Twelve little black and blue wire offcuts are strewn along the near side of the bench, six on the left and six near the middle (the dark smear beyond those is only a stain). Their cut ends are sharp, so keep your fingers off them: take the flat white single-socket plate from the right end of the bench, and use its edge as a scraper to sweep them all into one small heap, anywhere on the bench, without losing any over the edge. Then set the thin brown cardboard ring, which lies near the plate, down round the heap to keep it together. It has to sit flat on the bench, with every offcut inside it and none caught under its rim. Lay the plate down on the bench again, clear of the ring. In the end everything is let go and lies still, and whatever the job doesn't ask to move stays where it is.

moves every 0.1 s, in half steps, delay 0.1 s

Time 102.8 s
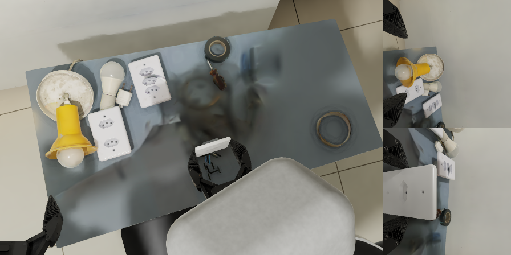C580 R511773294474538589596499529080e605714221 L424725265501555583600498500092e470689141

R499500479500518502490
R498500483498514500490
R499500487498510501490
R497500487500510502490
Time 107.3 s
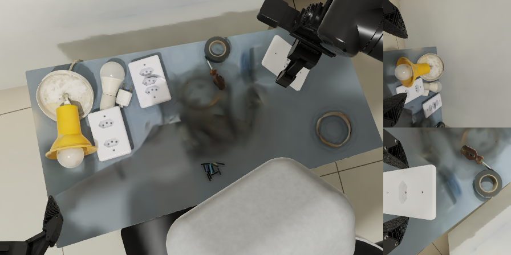C580 R556774339491600500540503591080e613679294 L424725265501555583600498500092e470689141

R513512514494474474490
R512514509494472474490e439462545
R515514508495472472490e436466542
R516512510497472470490
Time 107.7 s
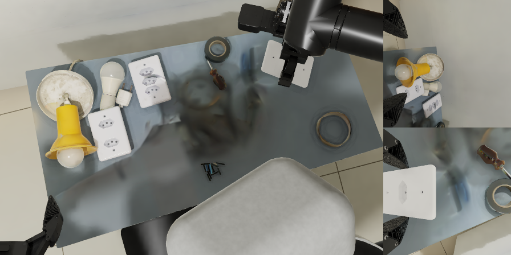C580 R558778339511599494523504597080e601673303 L424725265501555583600498500092e470689141

R516514510499472471490
R517516506499472471490
R519516507501472471490
R519516507502472474490
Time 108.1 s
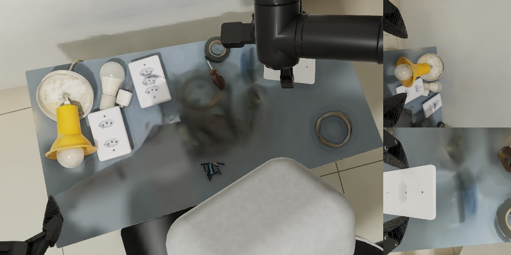C580 R561782340532595496504503600080e588671307 L424725265501555583600498500092e470689141

R519514505502476476490
R513508505502486484490
R508506510501494494490
R509506515
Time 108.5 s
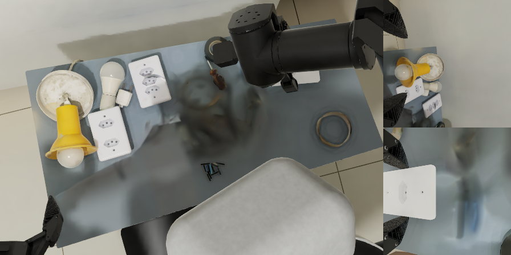C580 R563784340542591500493503600080e580672308 L424725265501555583600498500092e470689141

R509506513
R506506508500498498490e489496501
R505508503e487496501
R502506509
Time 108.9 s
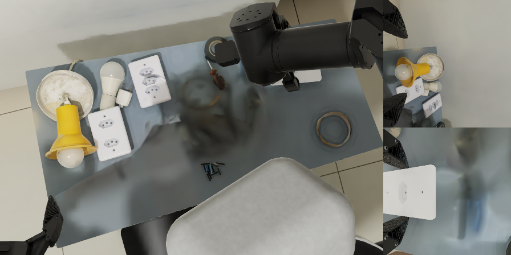C580 R565786340543590500492503600080e580672308 L424725265501555583600498500092e470689141

R502508509
R500506506
R501502504
hold
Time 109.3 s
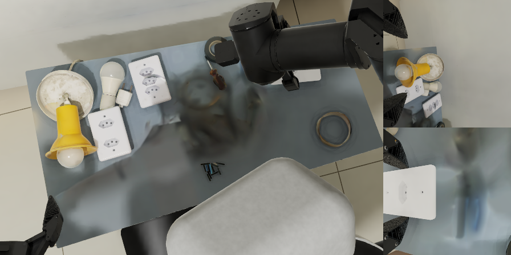C580 R565787341543590501493503600080e579672308 L424725265501555583600498500092e470689141

hold
R501500502502498500514
R501500502502498500514
R500488500500500500511
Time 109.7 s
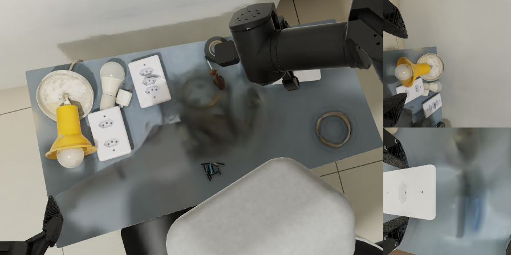C580 R565787341543590501492502600087e579671308 L424725265501555583600498500092e470689141

R500476500500500500506
R503456495
R510442486
R517462465500498506500
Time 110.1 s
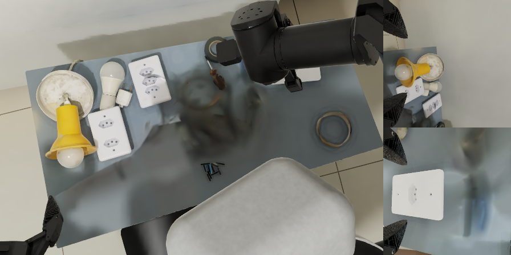C580 R567780340543590501492503600092e584669309 L424725265501555583600498500092e470689141

R526484447501498511500
R523498450498500508500
R516502452497498512500
R521500450498496518500e577486480
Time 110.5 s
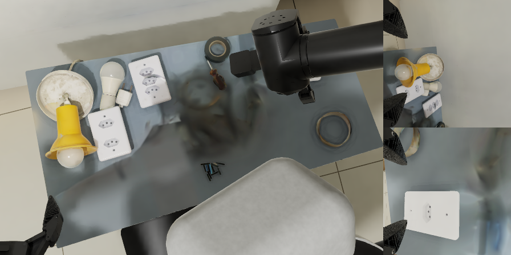C580 R571778331537593503490501599092e597666307 L424725265501555583600498500092e470689141

R528500443497498520500e585482474
R524496452500498518500
R521496458498496518500
R518498459498496518500
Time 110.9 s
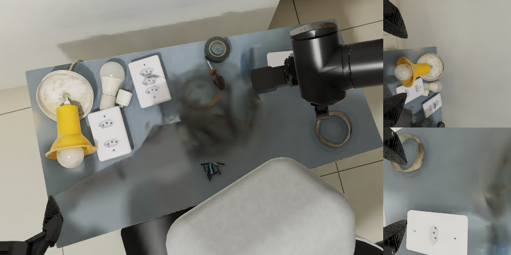C580 R576778320523597501488502599092e613663301 L424725265501555583600498500092e470689141

R520498468500496518500
R516498469498496518500
R517498473498498516500
R513498474498498518500
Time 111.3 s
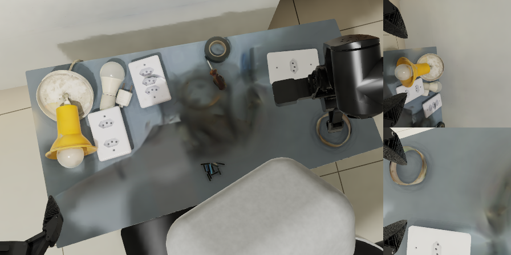C580 R579779314510599501485501599092e626659293 L424725265501555583600498500092e470689141

R512498476498498518500
R514496479498498518500
R514496479498498518500
R515498479498498516500
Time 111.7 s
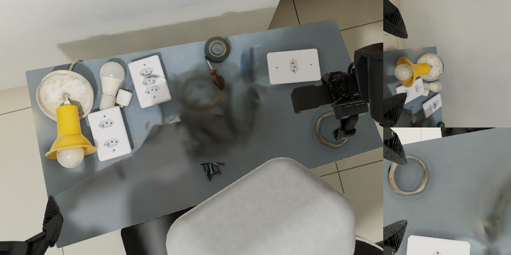C580 R581778310496600499482501598092e636656283 L424725265501555583600498500092e470689141

R512498478498496516500
R511498480498498516500
R509498488498500510500
R510500492498500508500
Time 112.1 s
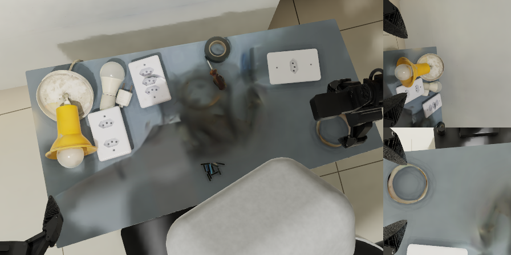C580 R583778306486599497480501598092e642654274 L424725265501555583600498500092e470689141

R506500491500498510500
R513502489498500508500
R509500490499500506500
R508500494499500506500
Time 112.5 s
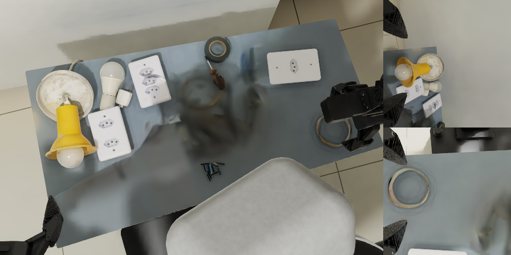C580 R584778304480598496478500598092e645654270 L424725265501555583600498500092e470689141

R506500491498500508500
R508500492498500508500
R508500494
R506500500
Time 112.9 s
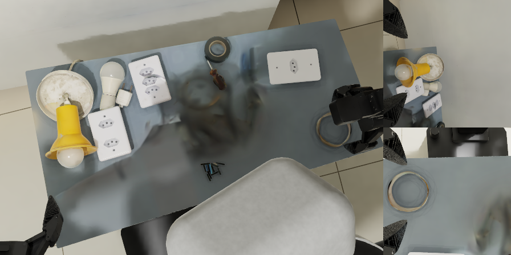C580 R585778302475597494478500598092e646653267 L424725265501555583600498500092e470689141

hold
hold
R498510500
R496522499
R497530497
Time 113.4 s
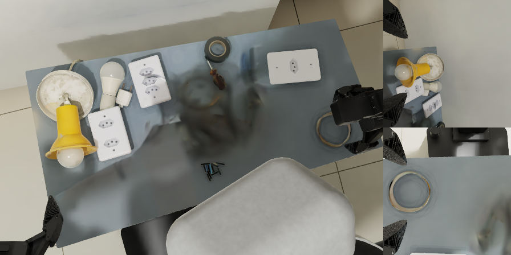C580 R585780303475597494478500598092e645654268 L424725265501555583600498500092e470689141

R499530498
R500528498
R500526498
R500518498
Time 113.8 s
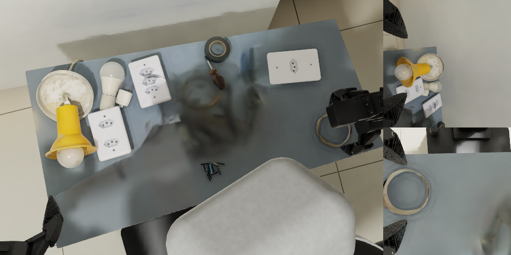C580 R585786302475597494478500598092e643655272 L424725265501555583600498500092e470689141

R499512498
R498506500502500500481
R498502500502500500481
R498500500500500500485
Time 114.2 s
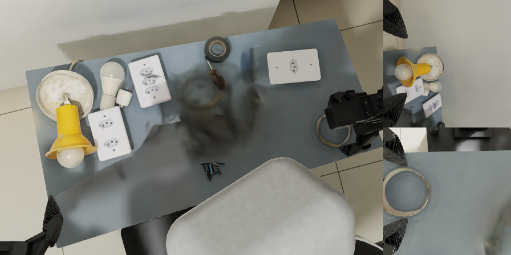C580 R585788302475597495478500598081e643656273 L424725265501555583600498500092e470689141

R498500500500500500493
R498500500500500500493
R498500500500500500493
R492484498
R488470497
R463466493
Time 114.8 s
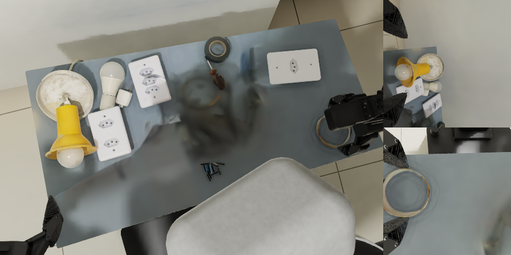C580 R584785301476597494478501598081e643656273 L424725265501555583600498500092e470689141

R441468489
R434470486
R434482486
R430494485
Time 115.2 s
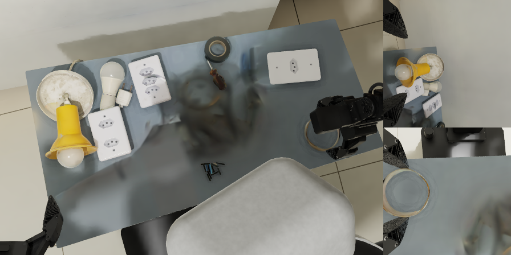C580 R573781298476597495479500598081e641656275 L424725265501555583600498500092e470689141

R425498479
R452498486e483518520
R452498484e481522518
R441500479
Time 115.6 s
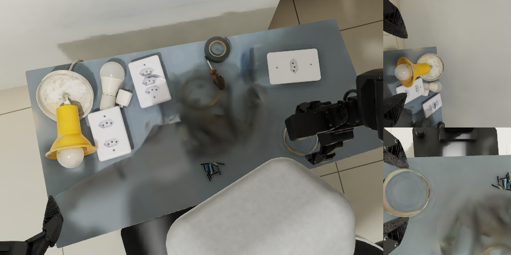C580 R562781295476597495479500598081e635660283 L424725265501555583600498500092e470689141

R423496477
R425498479
R425498479
R443498482
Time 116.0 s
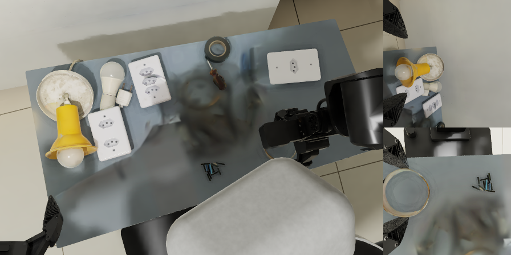C580 R547781290476597495478500598081e627665290 L424725265501555583600498500092e470689141

R444498484e467532517
R440500483e459540517
R433498481
R442498486
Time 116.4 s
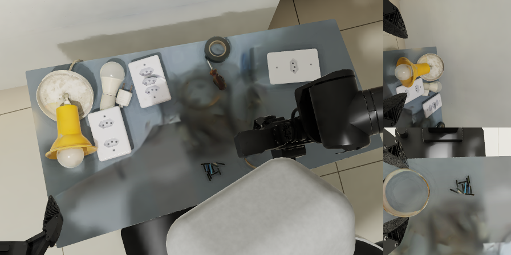C580 R536781287476597495478500598081e618672294 L424725265501555583600498500092e470689141

R450500487
R453500488
R461500490
R463500493
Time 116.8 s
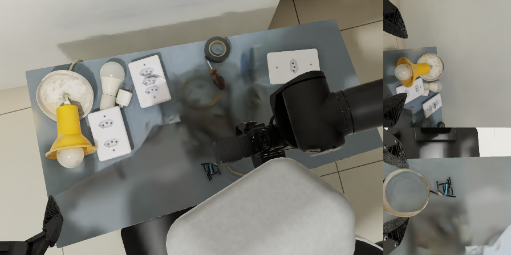C580 R527780284475597494478500597081e610677297 L424725265501555583600498500092e470689141

R468502494
R470502495
R474504496e483522496
R476504496e485522494
